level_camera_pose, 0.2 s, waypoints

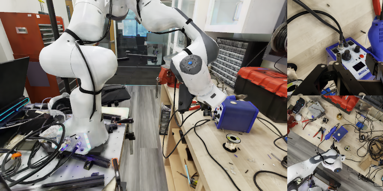R 329 350 576, 52 74 43, 16 -57 80, 49. Camera 465, 1 44 90, 100 -3 0
R582588394552574543516443580049

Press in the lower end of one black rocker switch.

R582594399558578524504468595050
